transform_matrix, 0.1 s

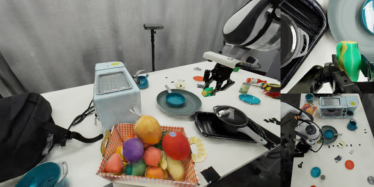R 598 -58 113, 16 25 -96, 97 -23 10, 42. Camera 413 511 434, 68 -50 -53, -62 -79 -6
matrix: 0.199 0.967 0.160 0.598 0.940 -0.235 0.247 -0.058 0.277 0.101 -0.956 0.113; gripper: 0.042

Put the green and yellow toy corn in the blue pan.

matrix: 0.216 0.969 0.119 0.672 0.941 -0.239 0.238 -0.020 0.259 0.061 -0.964 0.106; gripper: 0.002
